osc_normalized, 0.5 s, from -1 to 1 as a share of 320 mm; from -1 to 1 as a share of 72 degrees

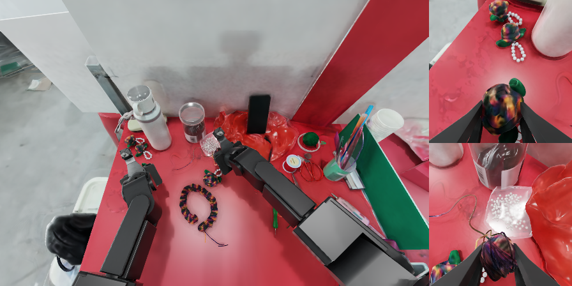R 525 9 58, 52 42 -75, 63 -78 0, 33. L 448 266 59, 54 31 -78, 50 -86 0, 39. Base. Camera 223 20 662, 50 1 -87, 1 -100 -1

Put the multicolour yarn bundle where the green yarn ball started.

[-0.067, -0.341, -0.019, 0.015, -0.015, -0.327, 0.38, 0.039, -0.184, -0.087, 0.001, -0.004, -0.210, 0.29, 0.000, 0.000, -0.001]
